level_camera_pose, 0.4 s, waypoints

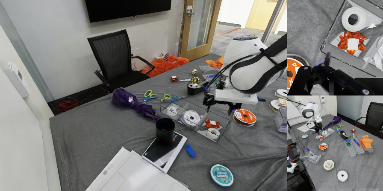R 325 499 499, 0 100 1, -96 0 27, 88. Camera 600, -3 61 79, 100 5 0
R581625375500600501404500527088

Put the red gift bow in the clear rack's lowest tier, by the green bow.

R580625375499600502404499529088
